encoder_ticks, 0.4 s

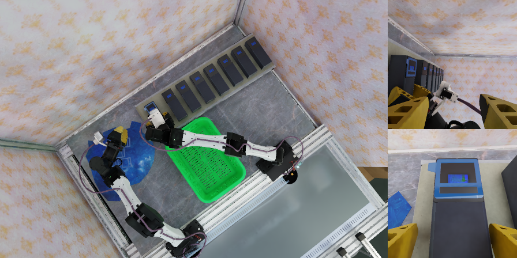R joints 41 145 132 -41 34 38, 525 23 89, 72 -11 -69, -15 -99 1, 72. L joints 6 128 93 30 67 -87, 560 171 220, 42 -91 -5, 4 -3 100, 52. Camera 241 35 1424, 10 -9 -99, -66 -75 0
2516,3703,3548,1578,2435,2475,72,2112,3501,3106,2391,2814,1060,52

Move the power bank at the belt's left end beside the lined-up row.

2509,3698,3528,1598,2423,2460,71,2112,3501,3106,2391,2814,1060,52
